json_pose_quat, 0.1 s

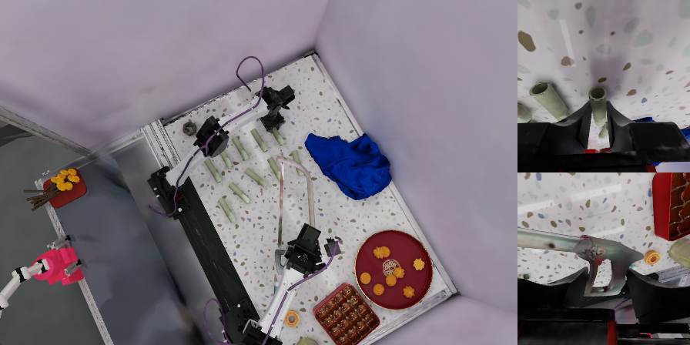R 292 -178 172, 25 -25 -94, -26 -95 18, 69. L 493 302 21, 0 0 -100, 100 -4 0, 25. Camera 219 -13 1434, 9 13 -99, 84 -54 0
{"right": {"position": [0.292, -0.178, 0.172], "rotation": [0.111, 0.977, -0.118, 0.141], "gripper": 0.069}, "left": {"position": [0.493, 0.302, 0.021], "rotation": [0.000, -0.721, -0.693, 0.000], "gripper": 0.025}}

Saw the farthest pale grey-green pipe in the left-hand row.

{"right": {"position": [0.257, -0.173, 0.173], "rotation": [0.122, 0.966, -0.214, 0.072], "gripper": 0.030}, "left": {"position": [0.492, 0.301, 0.021], "rotation": [0.003, -0.724, -0.689, -0.001], "gripper": 0.000}}
